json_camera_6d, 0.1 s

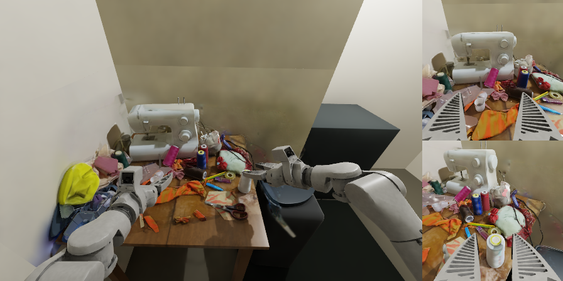R 171 122 717, -49 6 87, 81 -33 49, 71. L -214 131 635, -1 -20 98, 100 3 1, 119. Base. Camera 661, 2 -82 -57
{"right": {"position": [0.171, 0.122, 0.717], "rotation": [-0.319, -0.941, -0.113, 0.808, -0.332, 0.486], "gripper": 0.071}, "left": {"position": [-0.214, 0.131, 0.635], "rotation": [0.030, -0.980, -0.196, 1.000, 0.028, 0.013], "gripper": 0.119}, "base": [0.000, 0.000, 0.000]}

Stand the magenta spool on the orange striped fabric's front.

{"right": {"position": [0.171, 0.122, 0.717], "rotation": [-0.319, -0.941, -0.113, 0.808, -0.333, 0.486], "gripper": 0.073}, "left": {"position": [-0.220, 0.138, 0.663], "rotation": [0.078, -0.983, -0.167, 0.997, 0.074, 0.027], "gripper": 0.119}, "base": [0.000, 0.000, 0.000]}
